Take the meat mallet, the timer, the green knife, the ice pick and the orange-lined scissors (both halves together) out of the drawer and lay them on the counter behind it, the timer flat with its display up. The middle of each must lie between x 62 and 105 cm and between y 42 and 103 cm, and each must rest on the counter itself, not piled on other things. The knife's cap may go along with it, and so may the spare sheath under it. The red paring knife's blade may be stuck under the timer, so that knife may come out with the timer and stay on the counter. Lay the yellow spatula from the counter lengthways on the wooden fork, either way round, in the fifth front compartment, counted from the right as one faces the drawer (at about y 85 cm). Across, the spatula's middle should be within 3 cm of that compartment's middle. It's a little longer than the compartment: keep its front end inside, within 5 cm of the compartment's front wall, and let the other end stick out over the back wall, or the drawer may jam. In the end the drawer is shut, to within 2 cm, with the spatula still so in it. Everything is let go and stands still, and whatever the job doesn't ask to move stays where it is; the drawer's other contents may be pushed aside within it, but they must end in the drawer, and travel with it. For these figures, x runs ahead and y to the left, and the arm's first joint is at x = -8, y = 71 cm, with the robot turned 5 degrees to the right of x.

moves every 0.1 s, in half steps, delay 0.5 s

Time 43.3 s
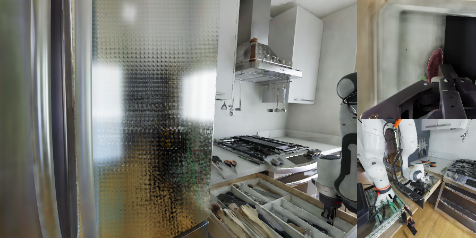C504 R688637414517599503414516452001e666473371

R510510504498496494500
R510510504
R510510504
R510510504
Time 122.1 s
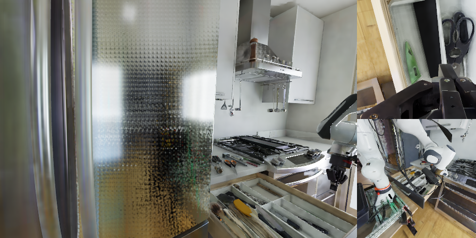C504 R698596421469593483409465478001e673463346

R572498449508496492500
R579500439508494492500
R569500452508494492500
R566510451510494492500
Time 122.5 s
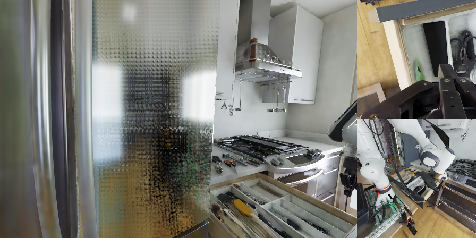C504 R705597412469594483409466478001e675462342

R565522447510494492500
R567530442508494492500
R551550451507496491500
R536560468505496491500
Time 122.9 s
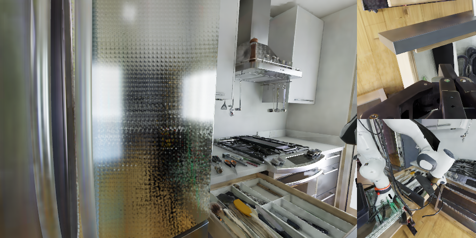C504 R713598403468593483409465478001e676462339

R525566481505494491500
R520560492503494492500
R520554502503496492500
R521546509505496491500
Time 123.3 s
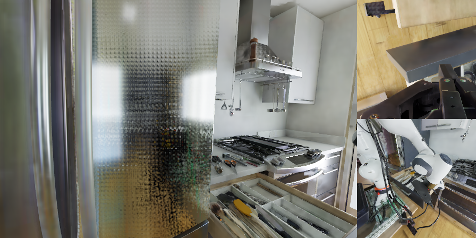C504 R718602394468594485409465477001e677462338

R521538513506496493500
R519532516506496493500
R519528516506496493500
R519526516506496493500
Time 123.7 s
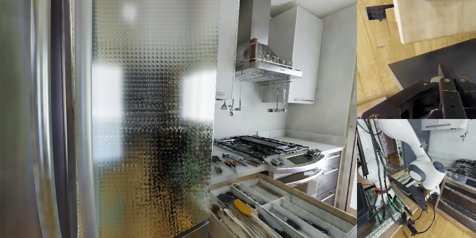C504 R717609390469594485409466477001e678462340

R519526516506496493500
R519526516505496491500
R522520517505496491500
R522516517503494492500
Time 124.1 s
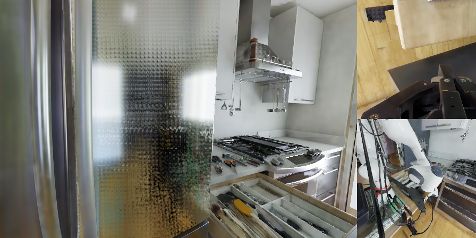C504 R716614389469594485409466477001e679463344

R525510518504494494500
R525508518506496493500
R527506519506496493500
R527504519506496493500
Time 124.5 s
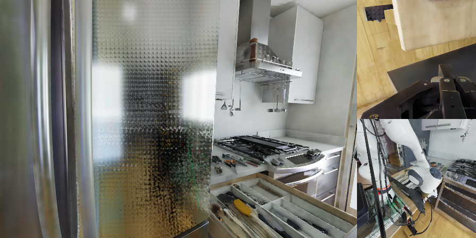C504 R715617389469594485409466477001e679464346

R524504516504496494500
R518504512
R512502508
R506502504
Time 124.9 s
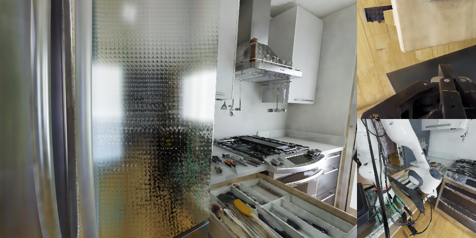C504 R715618389469594485409466477001e679464348

hold
hold
hold
hold
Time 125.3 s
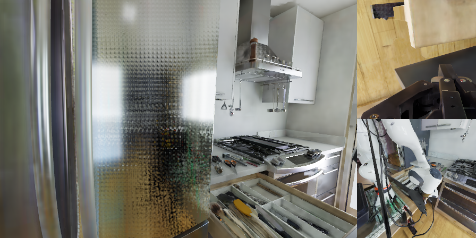C504 R718618391472595486408469474001e680465349

hold
hold
hold
hold
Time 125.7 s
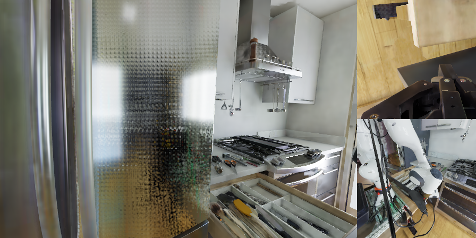C504 R719619391472595486408470474001e680465350

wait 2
R484498519504500498500
R472498537506500500500
R460500555510500498500
R454500567512498497500
R448502573514498497500
R437502589516498496500
R430502594517496495500
R425502596518496497500
R422504595516494498500
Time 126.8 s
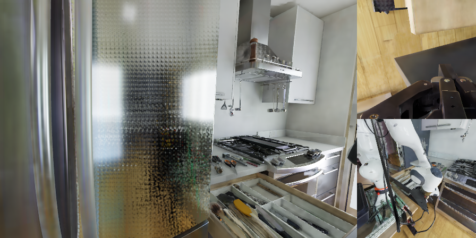C504 R716619396473595489408470473001e679465350

R424504594516494498500
R445502570512496497500
R449502571512496497500
R450504577514496498500
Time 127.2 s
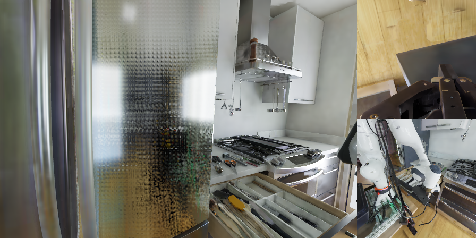C504 R709619407475597497408475471001e677465352

R447504587516496498500
R438506597516496498500
R432506604516494498500
R428506608516494498500
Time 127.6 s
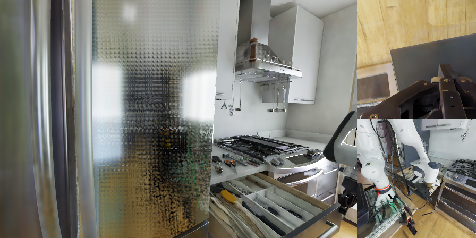C504 R700620417476597503408478468001e674466355

R426506608516494498500
R426508610516494498500
R428508610518494497500
R430510609517494499500
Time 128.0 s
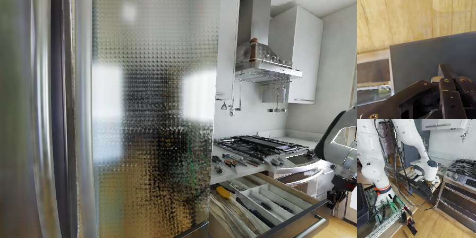C504 R694620426478597510408482466001e672467358

R432510608517494499500
R433510610518496501500
R450510583512496502500
R449512586512496502500
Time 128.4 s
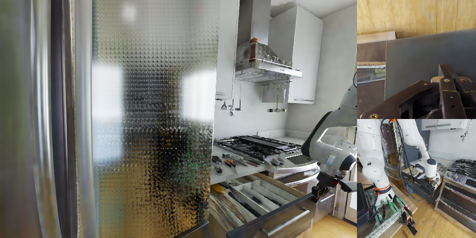C504 R685620440480596518408488463001e669469363

R450512588513496501500
R446514596515496500500
R441514602515496500500
R436516608516496502500
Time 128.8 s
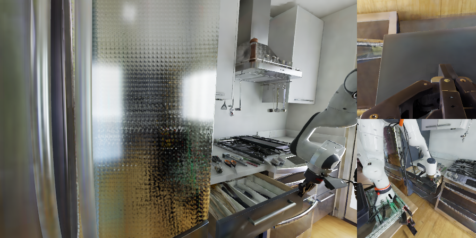C504 R676621452480594526408491461001e667472369

R434516614516496502500
R448514589512496504500
R449514590512496504500
R451514592514498503500
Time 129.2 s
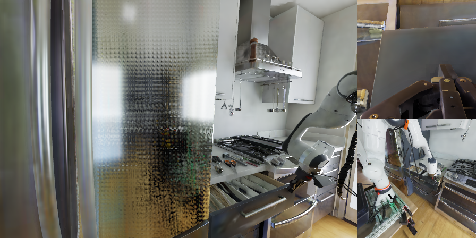C504 R671621461479593530409493460001e665475373

R449514597516498502500
R458514578512498502500e490542543
R454516584512498502500e489546546
R453516586513498501500
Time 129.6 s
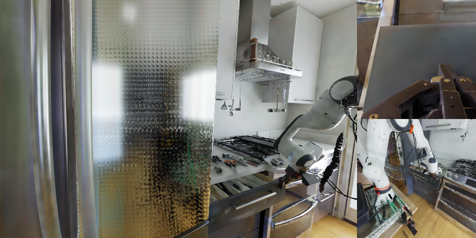C504 R664622473478591536409495458001e664479379

R453516586513498501500
R454516584511498500500
R458516578509498501500
R468514559
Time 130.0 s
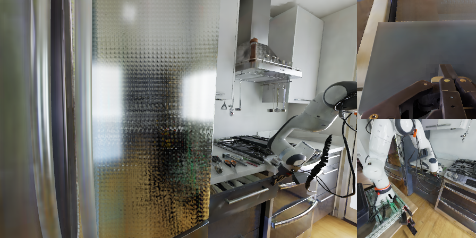C504 R657623484477588542410497457001e663484385

R474514552
R479512543
R484512539
R489512531
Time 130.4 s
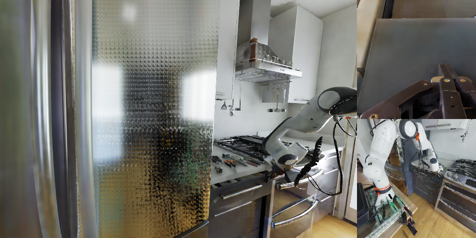C504 R652623493477586546410499456001e662489389

R490512528
R491512525
R491512525
R491514525
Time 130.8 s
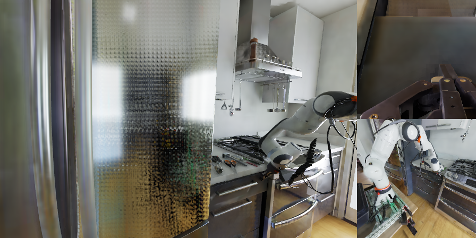C504 R649623499476584548410499456001e660492391

R489514526
R491514521
R493512516
R496512510
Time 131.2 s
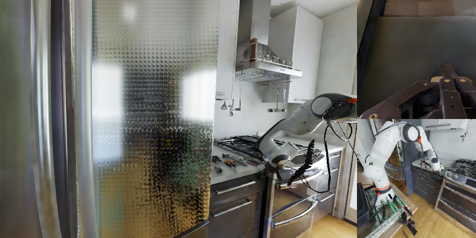C504 R648623502476584548410500456001e659494392

R499512507
R498512505
R497514503
R496512502
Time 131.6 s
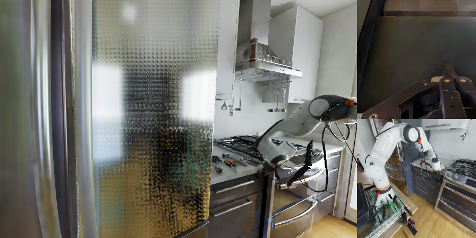C504 R647624504477584549410500456001e658495393

R496510502
R496504502
hold
hold
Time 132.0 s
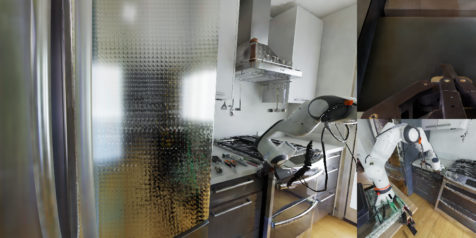C504 R647624505477584549410501457001e658495394

R498496501
R498496501
R498496501
R498496501
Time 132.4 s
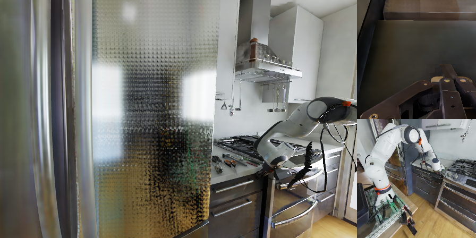C504 R646626505477585548410500456001e657496394

R498496501
R498496501
R498496501
R512488476
R523478450
R527476444
R533446424497498499540
R535418412494498496540
R525386414491498495540
R518366417487498495540
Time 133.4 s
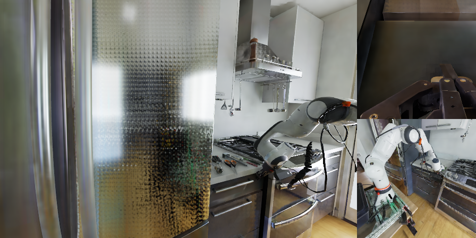C504 R647625505477585548410500456001e658495394

R512356419485500495540
R508354421484502493540
R507360422485502495540
R508364425485502495536
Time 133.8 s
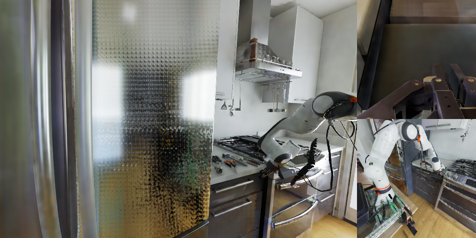C504 R651617500477585547410500456023e659488388

R509366427485502495526
R511366433485502495517
R509378438488502496507
R505388444488502498500
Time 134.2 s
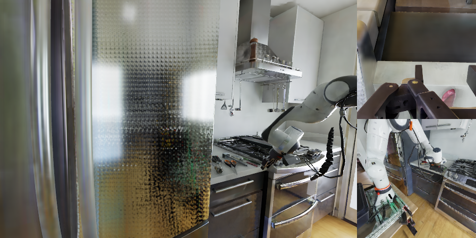C504 R652598496479588543411501455057e657477376

R503428455493502499500
R500464468
R499492477
R499508481
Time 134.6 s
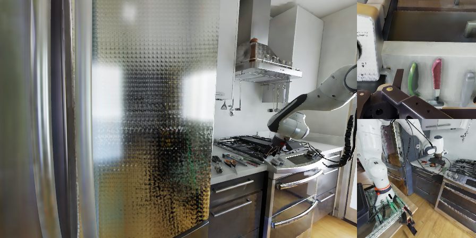C504 R653578490482591537411501455088e659469362

R498510484
R498506486
R500502489
R499498492
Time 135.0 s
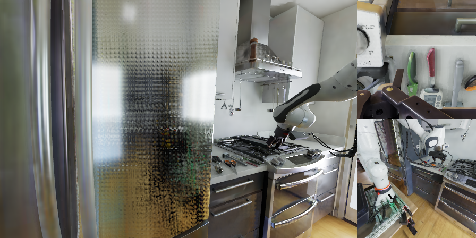C504 R654565486483592534410500456088e663465353

R500494496
R501494497
R500496500
hold
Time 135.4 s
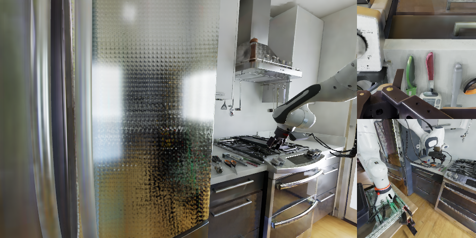C504 R654567484484593533410500456088e663465353

hold
R500502504
R502502504
R502502504
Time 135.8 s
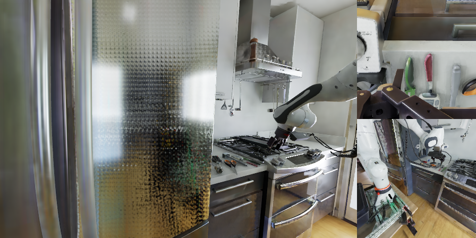C504 R654566483483593533410500456088e663464352

hold
hold
hold
hold
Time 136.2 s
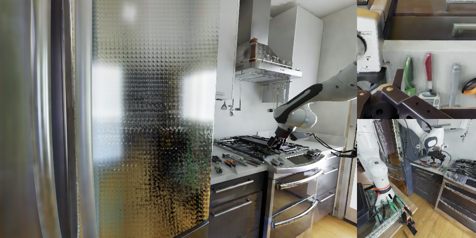C504 R654566483483593533410500456088e663464351

hold
hold
hold
hold
